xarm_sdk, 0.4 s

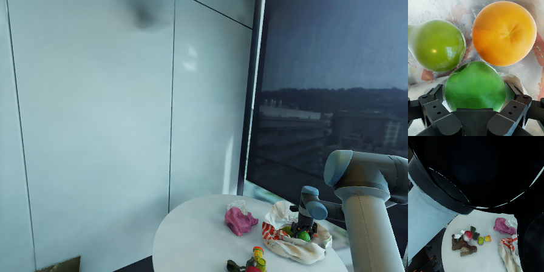R 606 -296 41, 0 0 -100, -17 -98 0, 85. Camera -4 537 707, 94 -31 -14, -31 -95 7
arm.set_servo_cartesian([606.4, -296.1, 40.7, 179.8, 0.3, -10.0])
arm.set_gripper_position(848)

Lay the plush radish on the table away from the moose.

arm.set_servo_cartesian([605.8, -295.5, 83.1, 179.8, 0.1, -10.0])
arm.set_gripper_position(850)
